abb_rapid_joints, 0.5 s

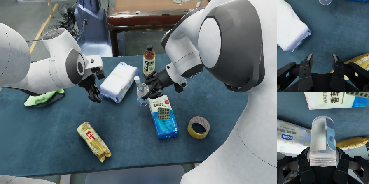R joints 10 8 -8 -141 68 123 -8, 445 -86 143, -1 77 -64, -100 -1 -1, 53. L joints -11 -9 -3 -151 -21 145 36, 417 116 171, 3 -21 -98, -98 -20 1, 40. Camera -77 -28 799, 62 -4 -78, -8 -100 -1
T_ROB_R: MoveAbsJ [10.1,8.1,-8.4,-141.2,68.4,123.3,-7.6], vmax, fine, tool0;
T_ROB_R: g_MoveTo 52.6;
T_ROB_L: MoveAbsJ [-11.3,-9.2,-3.3,-151.0,-21.0,144.7,35.9], vmax, fine, tool0;
T_ROB_L: g_MoveTo 39.9;

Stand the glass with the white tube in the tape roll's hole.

T_ROB_R: MoveAbsJ [10.0,6.8,-8.6,-141.5,67.5,122.7,-6.3], vmax, fine, tool0;
T_ROB_R: g_MoveTo 12.4;
T_ROB_L: g_MoveTo 40.2;
